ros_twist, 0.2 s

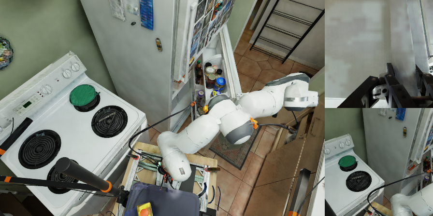R 468 -364 222, 23 76 -61, -96 29 -1, 31. Camera -249 -5 1138, 50 12 -86, 24 -97 0

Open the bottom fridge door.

twist: {linear: {x: 0.009, y: -0.031, z: -0.003}, angular: {x: -0.01, y: 0.00, z: 0.02}}
gripper: {position: 0.000}
